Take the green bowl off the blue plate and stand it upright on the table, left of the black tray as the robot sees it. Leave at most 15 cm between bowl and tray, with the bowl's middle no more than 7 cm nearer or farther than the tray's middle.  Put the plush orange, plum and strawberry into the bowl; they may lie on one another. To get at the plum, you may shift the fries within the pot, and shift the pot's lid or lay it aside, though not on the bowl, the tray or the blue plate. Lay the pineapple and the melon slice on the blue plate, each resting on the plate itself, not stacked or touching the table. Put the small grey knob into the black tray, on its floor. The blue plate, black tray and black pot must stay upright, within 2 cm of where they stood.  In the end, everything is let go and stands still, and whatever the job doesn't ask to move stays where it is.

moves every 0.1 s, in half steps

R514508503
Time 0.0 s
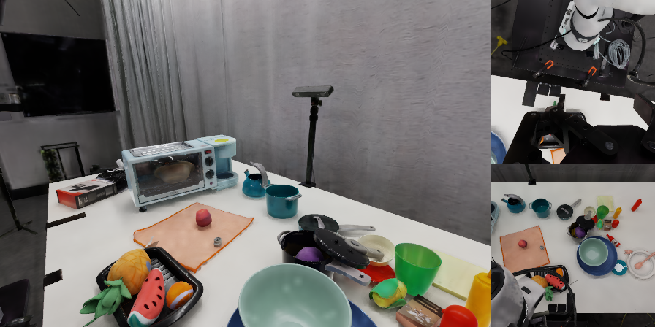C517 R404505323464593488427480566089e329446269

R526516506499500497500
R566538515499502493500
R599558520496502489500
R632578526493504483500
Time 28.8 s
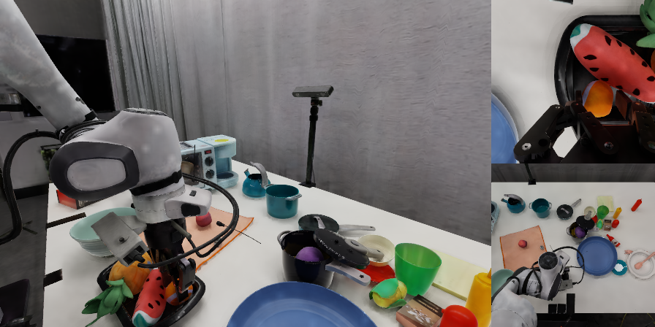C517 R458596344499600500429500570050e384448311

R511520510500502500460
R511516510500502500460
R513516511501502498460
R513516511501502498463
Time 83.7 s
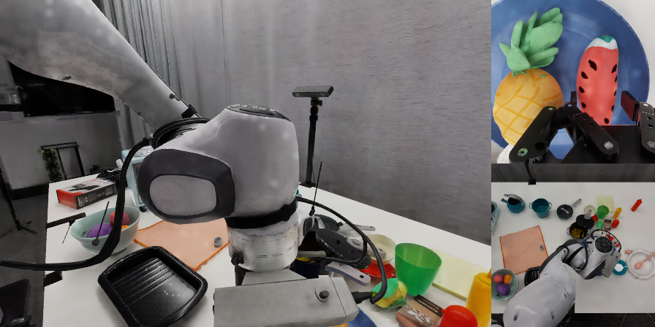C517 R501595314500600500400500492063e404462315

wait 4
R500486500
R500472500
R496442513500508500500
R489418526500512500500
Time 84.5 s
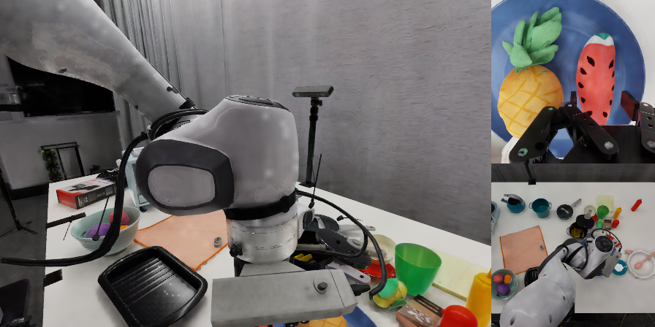C517 R500592315500600501400500495063e402460315

R477418564497518501494
R463428598497522501494
R449456629496528500495
R441482645496532500500
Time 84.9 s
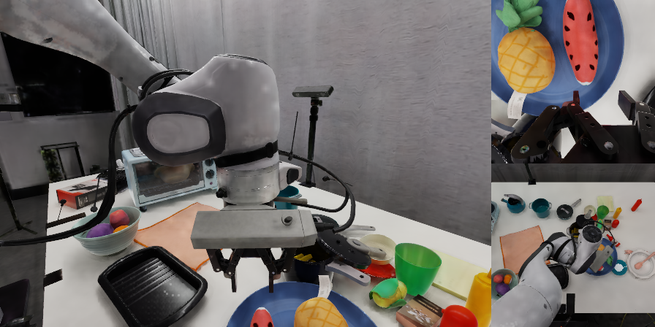C517 R495581332500600503400499508056e394455317

R439500649493534501500
R442508648494534499500
R449516647494536499500
R454522647495536497500
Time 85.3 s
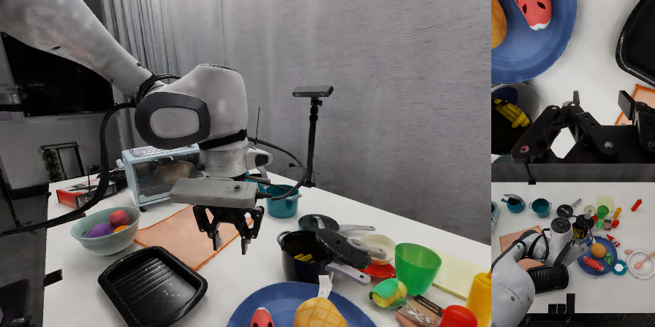C517 R484581357498600502404498527056e389455323

R460530648495534497500
R467538651493532496500
R477542645494526495500
R484544640494522495500
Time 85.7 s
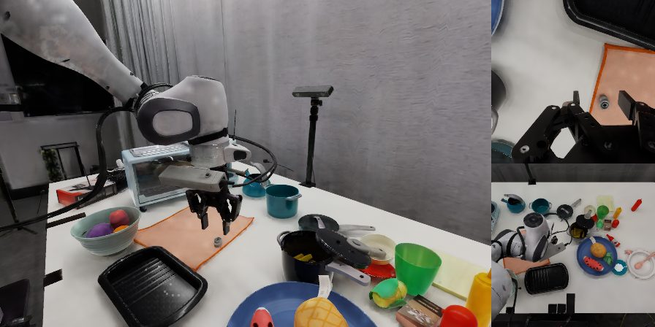C517 R474584380498600502409497542056e386457330

R498540606496514496500
R508534578496510496500
R521526544497506496500
R524518523
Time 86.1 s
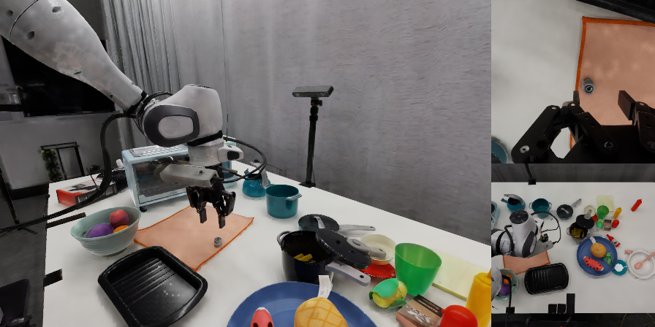C517 R471587391499600501412499547056e385460336

R523514512
R522512509
R521512508
R521512508
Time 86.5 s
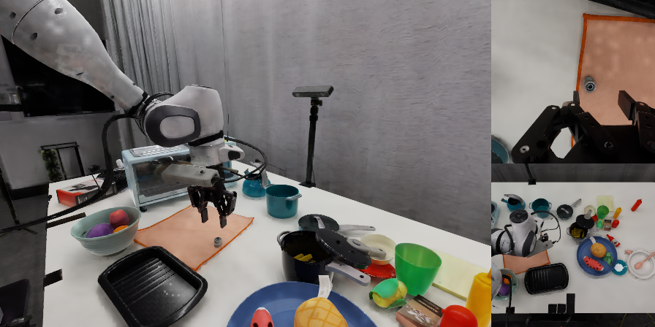C517 R472587392499600501412499547056e386461336

R517512506
R513510504
R507508504
R501502503
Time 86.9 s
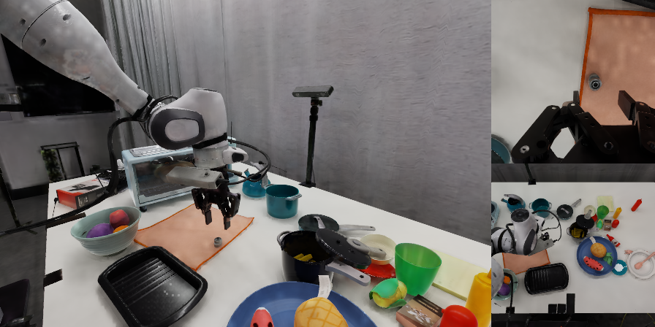C517 R474589392500600500412500547056e387463338

hold
R496496500
R496496498
R497496496
R497496496
R497496496
R497496496
R497496496
R497496496
R497496496
R497496496
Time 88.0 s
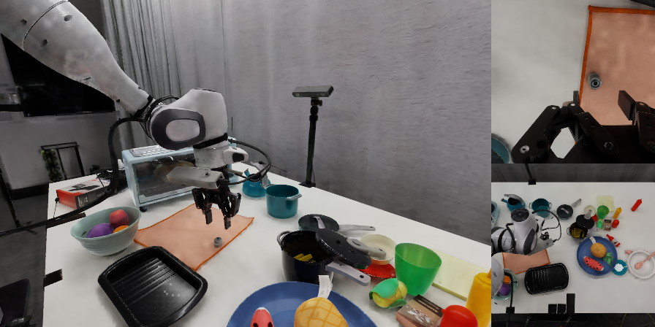C517 R474589393500600500412500547056e387463338

R497498496
R497498496
R496500498
R496502498
R496502498
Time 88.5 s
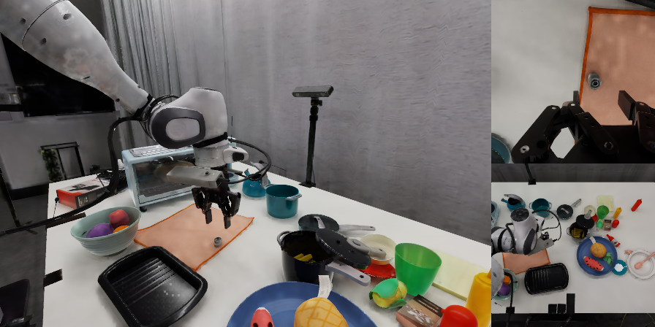C517 R474589392500600500412500547056e387463338

hold
hold
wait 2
R503520508503498499500
R504542513505498498500
